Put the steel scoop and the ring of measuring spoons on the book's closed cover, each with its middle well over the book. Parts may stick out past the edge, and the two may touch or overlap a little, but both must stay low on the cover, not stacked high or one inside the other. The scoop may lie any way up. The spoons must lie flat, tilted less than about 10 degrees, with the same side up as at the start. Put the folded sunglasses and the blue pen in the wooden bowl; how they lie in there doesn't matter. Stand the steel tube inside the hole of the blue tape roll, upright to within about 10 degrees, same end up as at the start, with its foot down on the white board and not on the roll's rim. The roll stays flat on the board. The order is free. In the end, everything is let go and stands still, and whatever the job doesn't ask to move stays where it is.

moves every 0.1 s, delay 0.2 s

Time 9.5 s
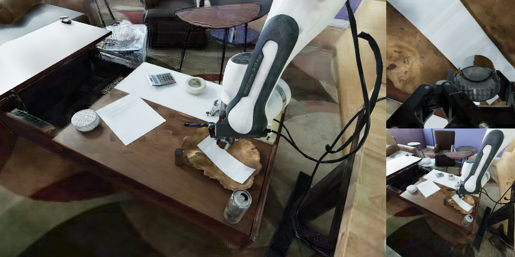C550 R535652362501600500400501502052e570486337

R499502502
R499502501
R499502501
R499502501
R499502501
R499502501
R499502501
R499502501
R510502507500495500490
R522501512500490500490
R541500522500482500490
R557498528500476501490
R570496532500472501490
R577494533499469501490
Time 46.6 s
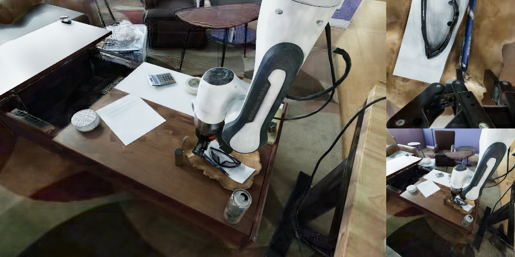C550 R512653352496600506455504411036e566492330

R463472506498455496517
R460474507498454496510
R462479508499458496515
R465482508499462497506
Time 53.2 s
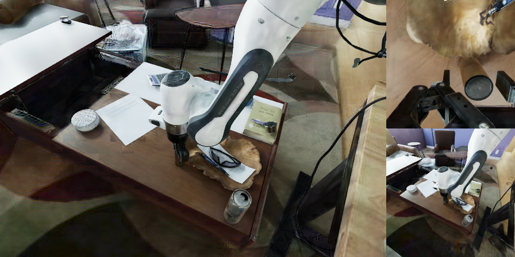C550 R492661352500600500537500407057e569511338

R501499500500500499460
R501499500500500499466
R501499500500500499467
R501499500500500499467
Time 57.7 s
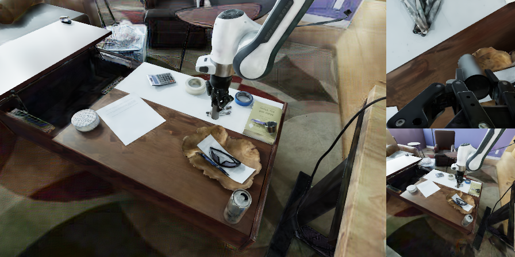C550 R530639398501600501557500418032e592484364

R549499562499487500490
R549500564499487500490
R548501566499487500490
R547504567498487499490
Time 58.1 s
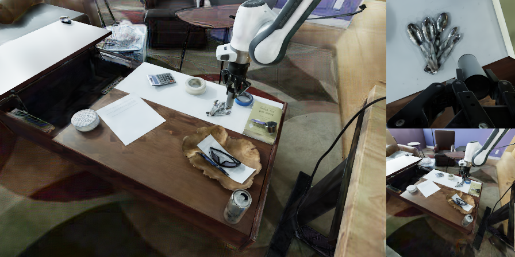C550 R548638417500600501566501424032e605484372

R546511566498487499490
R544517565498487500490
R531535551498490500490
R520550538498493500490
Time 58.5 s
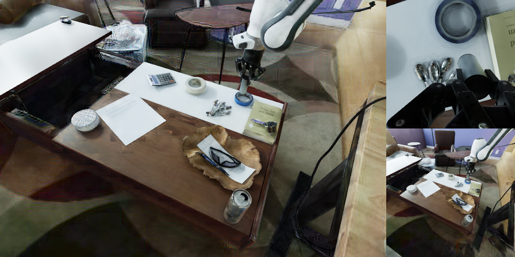C550 R565636436500600501574501433032e617486378

R506561522498495500490
R496565511498497500490
R493556507
R493545508
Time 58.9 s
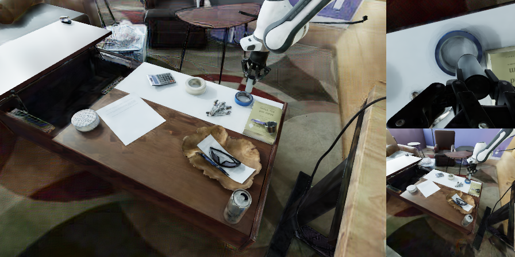C550 R574646446500600501578501437032e623497381

R494532510
R496523510
R497516509
R498512507
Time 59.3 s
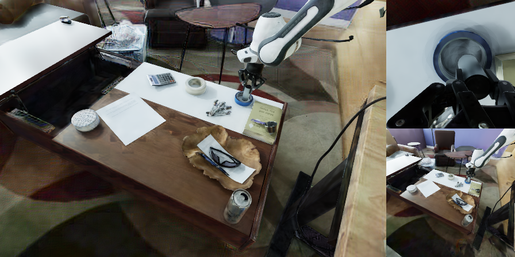C550 R573658446499600500578501437032e622509381

R498509505499498499527
R499508503499498499527
R499508502499498499527
R498507503499499499520
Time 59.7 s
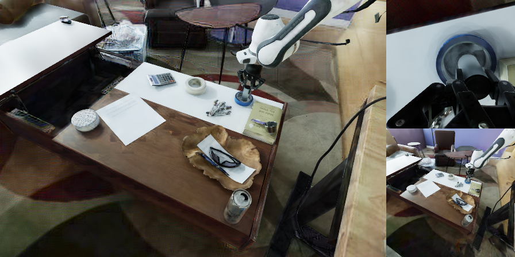C550 R572659447499600501578501438036e621512381

R498505504499500500512
R498502504
R499500504
R500499502
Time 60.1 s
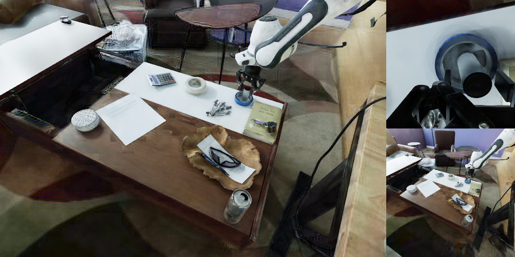C550 R572661447500600500579500439060e620514380

hold
hold
R500499498
R501499498
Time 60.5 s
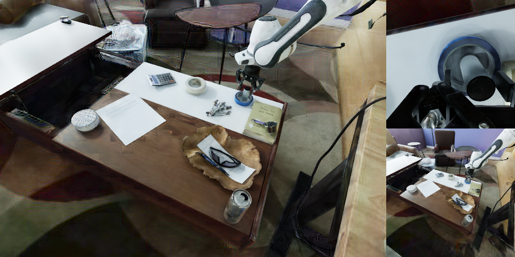C550 R572661448500600500579500438060e620515380

R501499498
R501499498
R501499498
R501499498
R501499498
R501499498
R501499499
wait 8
R497489496
R495479493
R483474479
R473472467
R458478456
R448483450
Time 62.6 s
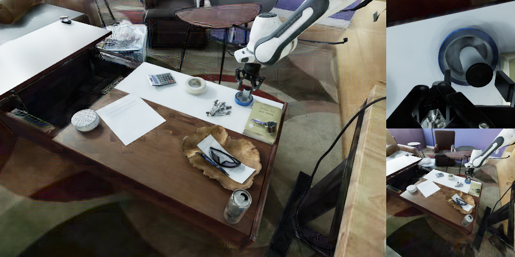C550 R569657445499600498579500439060e619510380

R440487455
R436490464503500498500
R438491477504501499495
R442493486504501499495
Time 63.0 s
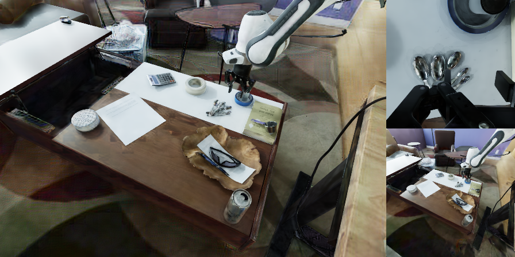C550 R552652431499600497579499439060e611502378

R454496496503502498500
R462498502502502498500
R476502507502502498500
R486506509502503499500
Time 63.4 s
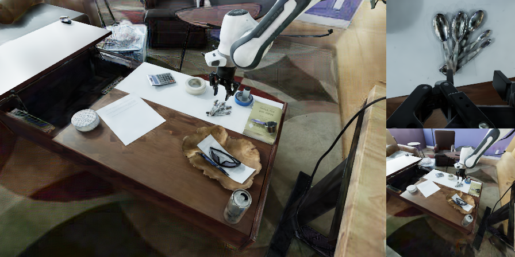C550 R535648423499600498580500440055e602501373

R493509508502503500500
R496511508
R497510507
R496510508
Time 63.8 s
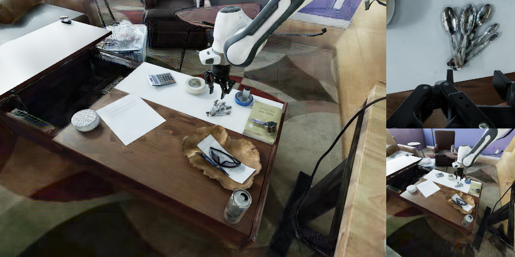C550 R532647423500600499580499440055e600502372

R496508508
R496505507
R496501506
R497499504
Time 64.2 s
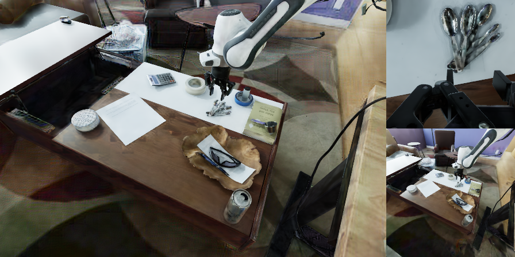C550 R532649424500600499579499438055e600504372

R498498502
R500498501
R502499500
R503499499
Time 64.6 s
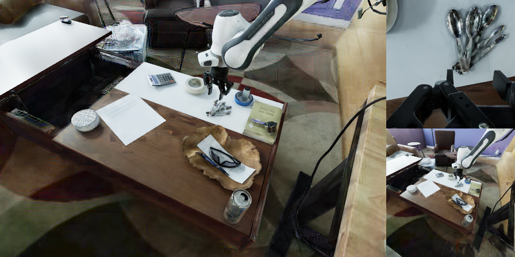C550 R530649425499600500579501438055e599506371

R503499499
R502499499
R502499498
R501499498
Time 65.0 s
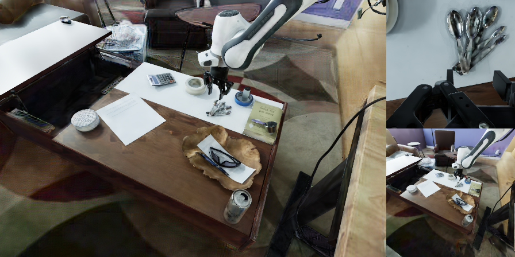C550 R530650425500600500579500438055e599506371

R501499498
R501499498
R501499498
R501499498
R501499499
R501498499
R500498500
R500498500
R499511500500499500494
R498524501499499500494
R498542502500498500493
R495558504
R493559505
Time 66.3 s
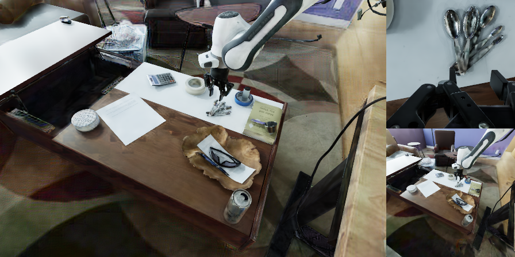C550 R531651424501600500579499438049e599508371

R493555507
R493543508
R493533510
R493521510
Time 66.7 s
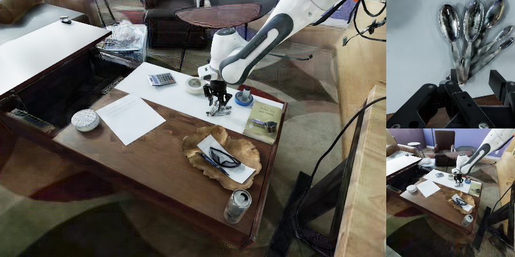C550 R532665423501600499579498439046e598520369

R493514509
R493509506
R494507504
R494507503
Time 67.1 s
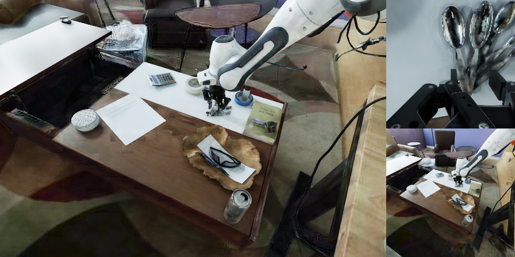C550 R531670424501600500579499439046e598528366

R495507502
R495506503
R495502505
R496499506
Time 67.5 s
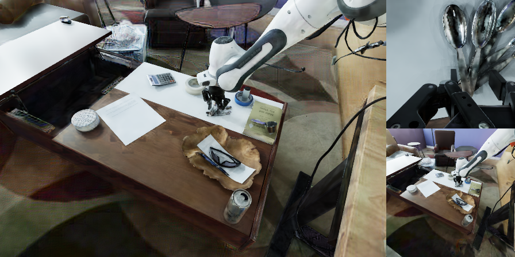C550 R531672424501600500580499440046e598530365

R497497505
R499497503
R500498501
hold
